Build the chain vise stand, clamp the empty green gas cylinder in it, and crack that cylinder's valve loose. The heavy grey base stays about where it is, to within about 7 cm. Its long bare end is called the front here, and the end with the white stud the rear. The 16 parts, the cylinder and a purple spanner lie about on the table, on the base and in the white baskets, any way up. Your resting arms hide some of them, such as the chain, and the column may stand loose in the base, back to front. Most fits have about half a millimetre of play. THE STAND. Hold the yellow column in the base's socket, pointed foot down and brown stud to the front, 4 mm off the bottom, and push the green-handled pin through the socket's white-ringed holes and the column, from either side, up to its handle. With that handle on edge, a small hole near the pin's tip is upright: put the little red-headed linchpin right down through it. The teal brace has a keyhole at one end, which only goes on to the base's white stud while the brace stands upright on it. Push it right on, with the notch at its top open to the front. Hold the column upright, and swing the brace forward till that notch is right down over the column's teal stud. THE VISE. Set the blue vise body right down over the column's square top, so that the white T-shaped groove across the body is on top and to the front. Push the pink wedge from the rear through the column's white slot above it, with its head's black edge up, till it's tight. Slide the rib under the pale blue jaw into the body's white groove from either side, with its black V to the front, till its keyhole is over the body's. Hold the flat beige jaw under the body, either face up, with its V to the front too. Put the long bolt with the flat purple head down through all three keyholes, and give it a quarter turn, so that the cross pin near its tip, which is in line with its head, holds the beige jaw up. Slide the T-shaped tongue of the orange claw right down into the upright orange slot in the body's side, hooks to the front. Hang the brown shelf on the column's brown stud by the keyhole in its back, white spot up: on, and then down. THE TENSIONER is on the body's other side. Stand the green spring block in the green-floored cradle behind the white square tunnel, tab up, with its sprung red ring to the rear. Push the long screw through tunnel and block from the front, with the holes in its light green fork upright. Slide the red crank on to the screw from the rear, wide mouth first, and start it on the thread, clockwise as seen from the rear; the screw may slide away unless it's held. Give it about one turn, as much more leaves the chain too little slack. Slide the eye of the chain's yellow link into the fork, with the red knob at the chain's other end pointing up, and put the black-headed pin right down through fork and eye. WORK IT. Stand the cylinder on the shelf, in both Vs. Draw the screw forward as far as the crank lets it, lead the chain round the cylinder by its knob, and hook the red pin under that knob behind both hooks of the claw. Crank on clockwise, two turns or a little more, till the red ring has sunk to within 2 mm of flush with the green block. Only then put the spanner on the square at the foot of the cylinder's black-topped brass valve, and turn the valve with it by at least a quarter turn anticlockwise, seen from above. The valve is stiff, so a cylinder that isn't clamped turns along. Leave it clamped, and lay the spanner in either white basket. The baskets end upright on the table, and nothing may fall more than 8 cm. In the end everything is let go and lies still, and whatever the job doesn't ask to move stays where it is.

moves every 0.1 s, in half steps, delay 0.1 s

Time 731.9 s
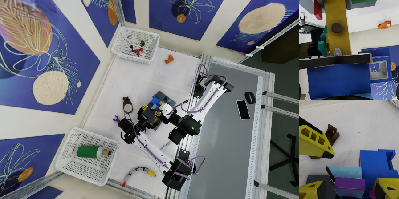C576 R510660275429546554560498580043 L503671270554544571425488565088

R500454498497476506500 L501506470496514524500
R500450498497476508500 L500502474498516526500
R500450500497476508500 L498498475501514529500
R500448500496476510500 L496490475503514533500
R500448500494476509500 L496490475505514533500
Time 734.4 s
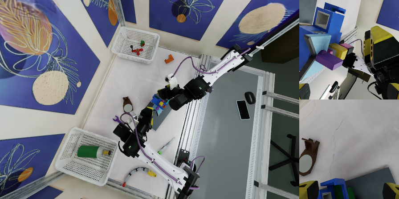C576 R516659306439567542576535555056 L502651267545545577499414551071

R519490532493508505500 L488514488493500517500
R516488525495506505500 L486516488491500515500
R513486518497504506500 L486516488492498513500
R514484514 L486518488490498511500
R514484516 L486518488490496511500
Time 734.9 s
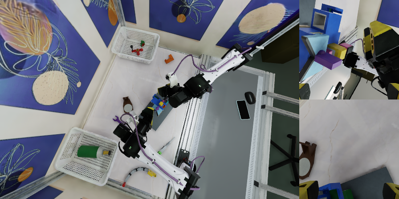C576 R517660308441568542578537550056 L502650267545545577504413548071

R514484516 L487518490490498509500
R510484514 L491514492491498507500
R507490509 L495512495493498505500
R501498506 L498506498
R499500504
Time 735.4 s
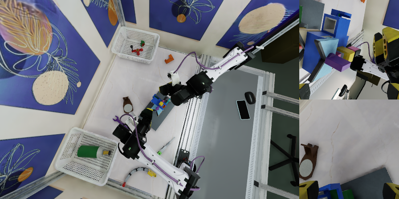C576 R518658309439568541578540549056 L500652266542550576507415552071

hold
hold
R504508527490512500500 L500496502509506510500
R510516550480524499500 L498490500515512523500
R515524569470532499500 L498484500521518534500
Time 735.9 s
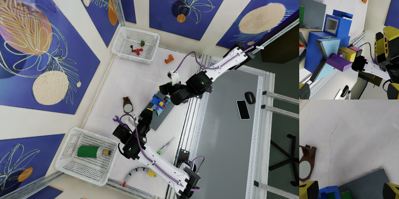C576 R519659312441568543580539546056 L500652265541551576509415552071

R516528563462534500500 L498480500526520541500
R515532557458532499500 L496478499527522545500
R512536551456532499500 L496478501528522549500
R510538548453532500500 L496482501528524549500
R507538546453532502500 L494484501528524549500
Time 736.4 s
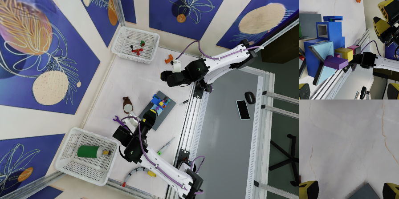C576 R524664331456578545589542516056 L500649265538550578535414538071

R503536545453530504500 L494488501528524549500
R497534542452530506500 L494490501528522549500
R495534542452530508500 L496490501528524549500
R493534541454530511500 L498490502528524549500
R491534541454530511500 L495490503528524549500
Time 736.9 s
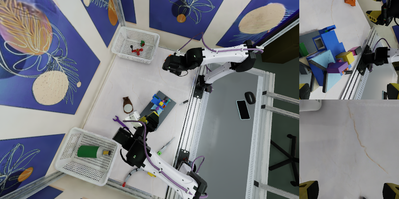C576 R529672347470588536590539481056 L499646264534549580562424520071

R489532541456528511500 L498494502526524549500
R485534544456530511500 L498494502526524549500
R484540546456530507500 L498494502526522549500
R480546545454530507500 L498496502526522549500
R478542547456530509500 L497498504528522551500
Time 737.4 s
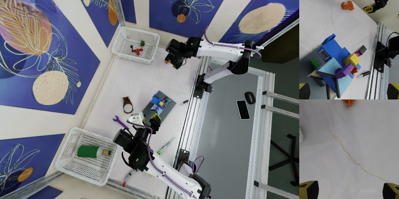C576 R534679361478595523580531449056 L499644264530547583583444502071

R473534552457530513500 L495500503528524551500
R468528558459530514500 L495500503528524551500
R466528561461532516500 L495502503526524551500
R469528556461530514500 L497502504524522549500
R470522538469520513500 L499500504522518538500
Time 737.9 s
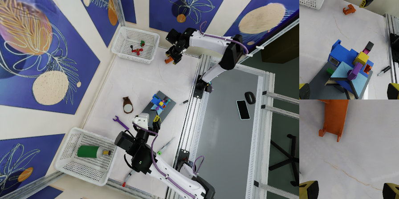C576 R537688374484598506564515425056 L499644263526546585595471486071

R467518531473516514500 L499500506521516534500
R470516523475514514500 L499502506519516530500
R474516524478516513500 L499502506518514527500
R478516523478514511500 L499502504517514523500
R474510512484508512500 L501500504514510516500
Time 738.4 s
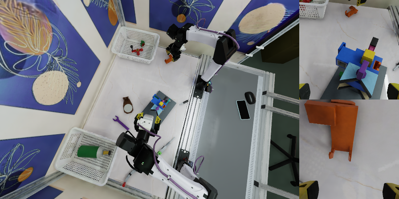C576 R538692382482598497553507416056 L498645263524544586597492477071

R472508510484506510500 L501498504514510514500
R475508506484506510500 L503500505514510514500
R478510511484508510500 L504500503514512514500
R482512509483508507500 L504502503514512514500
R480512509483508507500 L504500503514512514500
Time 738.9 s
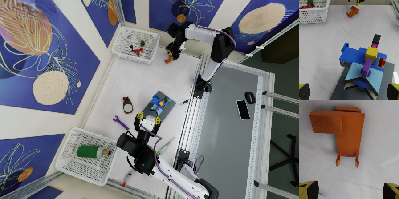C576 R538694385481598493549504413056 L498645263523543587596503473071

R479510507485506508500 L505500505513510510500
R480506499487504508500 L505500505512510514500
R481504493489502508500 L505500505514512516500
R479502493489502508500 L506500503512512514500
R479502493489502508500 L505500505511510508500
